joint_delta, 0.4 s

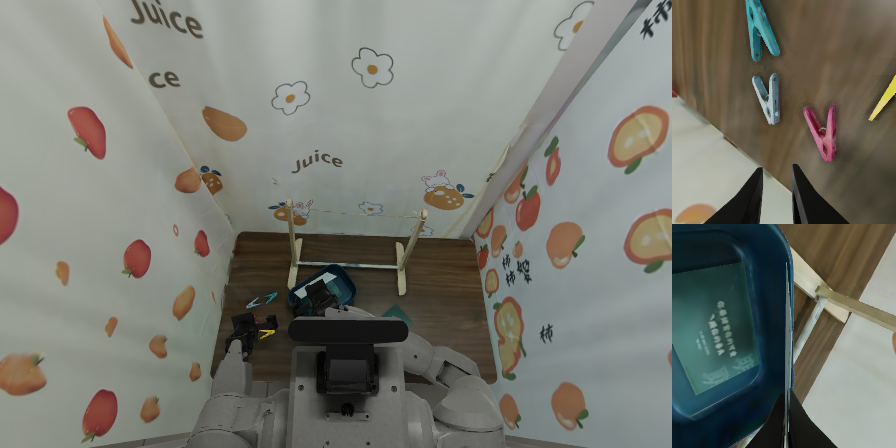R joints -17 -22 60 119 82 -35 76, 410 101 151, 55 25 -79, 67 43 60, 2. L joints -40 15 9 -133 -74 19 58, 317 336 93, 56 15 -82, -79 -22 -58, 18. Camera 45 13 1304, 47 2 -88, 2 -100 -1

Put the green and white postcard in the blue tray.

R460486546491513466523498 L500500500500500500500501
